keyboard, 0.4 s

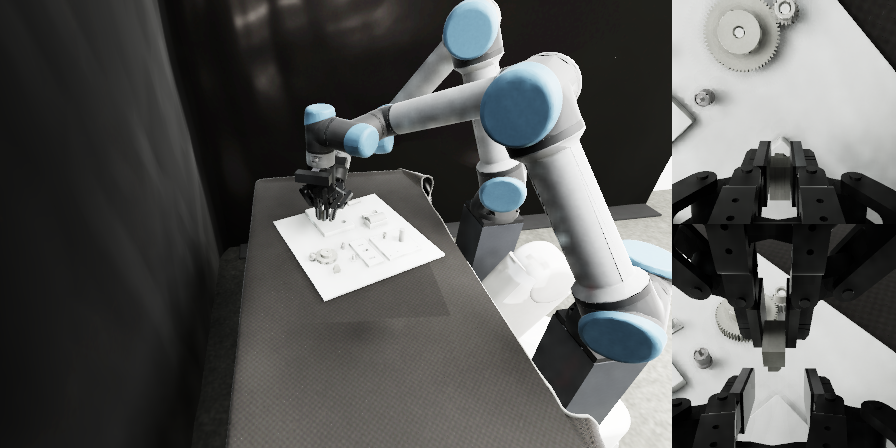R -35 621 936, -21 64 -74, -96 0 28, 30. L -43 594 901, 0 100 -4, -96 1 27, 11. Camera 696, 0 57 82, 100 1 0

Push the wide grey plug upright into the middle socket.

L> r2 x11
